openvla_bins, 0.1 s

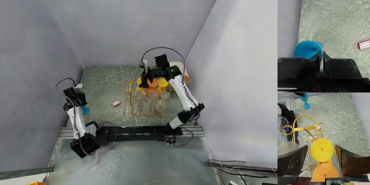R 17 -86 765, -86 12 50, 17 -85 49, 87. L -436 68 871, -20 -18 96, 98 -12 18, 6. Camera 961, 4 -52 -85

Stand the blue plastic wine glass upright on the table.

128 128 128 128 128 128 255 128 128 128 128 128 128 47
